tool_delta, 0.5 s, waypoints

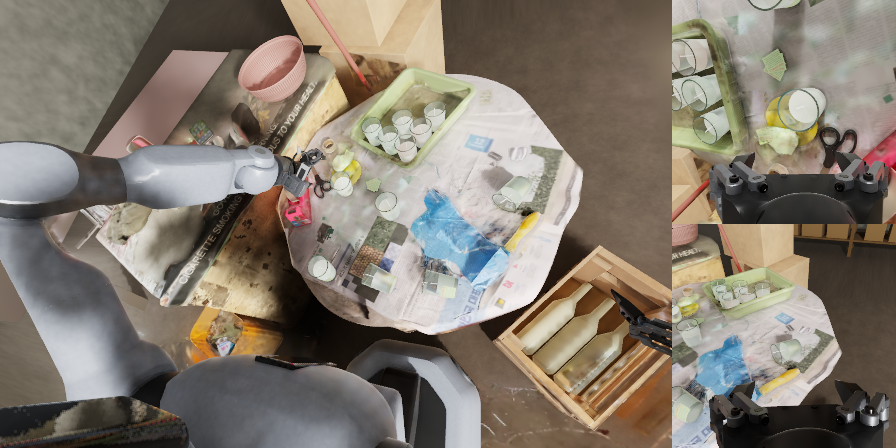R 265 561 103, -15 58 80, 98 0 18, 90. L -328 680 531, 10 85 51, -71 42 -56, 89. Camera 868, -33 84 42, 93 37 0

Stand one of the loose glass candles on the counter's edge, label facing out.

L521505556470514443501
